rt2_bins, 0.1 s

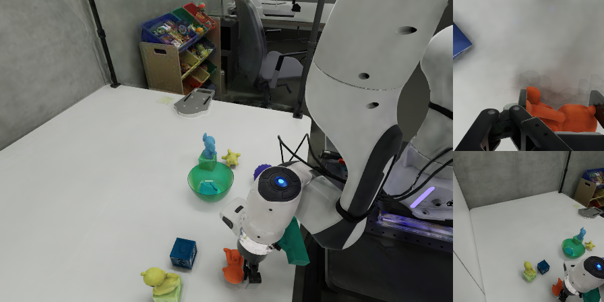R 384 271 29, 12 -2 -99, -34 94 -6, 69. Camera 347 554 663, 22 -73 -65, -96 -29 0

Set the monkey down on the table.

0 128 128 128 128 129 128 0
